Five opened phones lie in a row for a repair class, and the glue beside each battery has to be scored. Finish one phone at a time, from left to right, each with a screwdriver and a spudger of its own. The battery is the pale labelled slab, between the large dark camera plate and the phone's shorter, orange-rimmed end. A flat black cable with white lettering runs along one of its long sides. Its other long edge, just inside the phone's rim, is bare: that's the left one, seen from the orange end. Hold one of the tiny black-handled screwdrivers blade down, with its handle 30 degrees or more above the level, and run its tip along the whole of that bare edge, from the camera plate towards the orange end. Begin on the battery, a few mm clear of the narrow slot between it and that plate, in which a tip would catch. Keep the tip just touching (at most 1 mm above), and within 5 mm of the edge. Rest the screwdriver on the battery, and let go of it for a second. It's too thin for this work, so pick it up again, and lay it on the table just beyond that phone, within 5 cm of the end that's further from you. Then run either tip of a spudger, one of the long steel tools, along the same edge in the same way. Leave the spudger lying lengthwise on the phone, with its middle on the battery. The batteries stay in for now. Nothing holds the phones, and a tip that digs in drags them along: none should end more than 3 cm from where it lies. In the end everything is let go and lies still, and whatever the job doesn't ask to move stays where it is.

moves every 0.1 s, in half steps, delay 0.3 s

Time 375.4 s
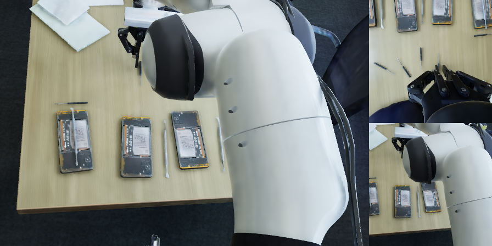C555 R513707431501595470400499493020e535593343

R501512502
R502518503
R501520504
R501516504
R501512504
R502508503
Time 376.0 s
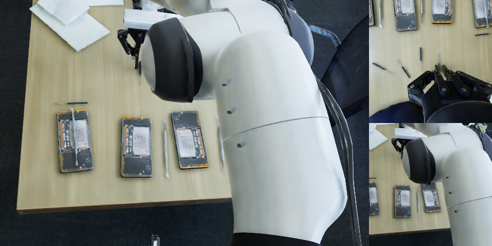C555 R513708431501595470400499493020e535595343

R502504503
R502502503
R502502503
R504502502
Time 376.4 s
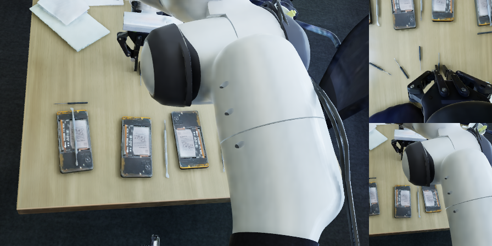C555 R513710431501595470400499493020e535597343

R504504502
R504504502
R503504501
R503504501
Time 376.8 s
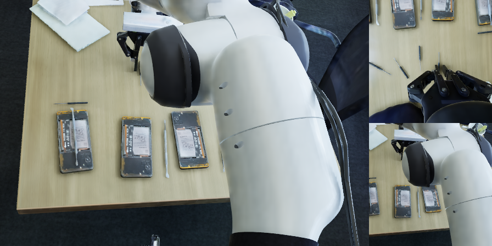C555 R513711431501595470400499493020e535598343

R503504501
R503506501
R503506501
R503508501
R503508501
R503510501
R503510501
R500500500
hold
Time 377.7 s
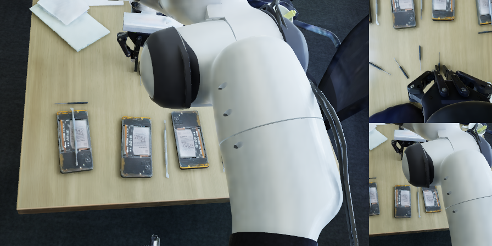C555 R513711431502595470400499493020e535598343

hold
hold
R500500500500500500479
R500500500500500500479
R500500500500500500483
R500500500500500500493
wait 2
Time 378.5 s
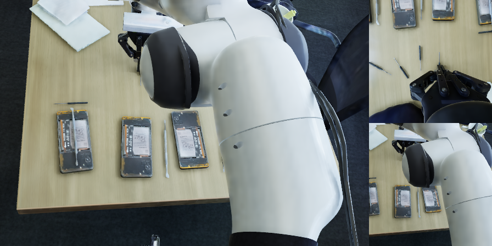C555 R513711431502595470400500493006e535598343

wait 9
R500486493
R503470486
R503458469506500501496
R507448450513500501496
R511438423520500501496
R515438411517498501496
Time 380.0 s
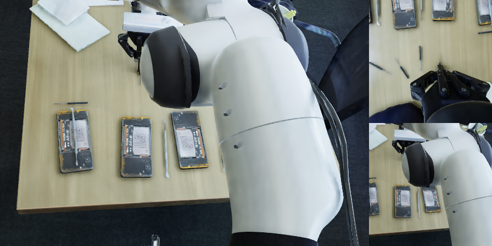C555 R513710431502595470400500493004e535596343

R521440380522498500496
R529458375519498499496
R536458363530500502496
R537464379524500501496
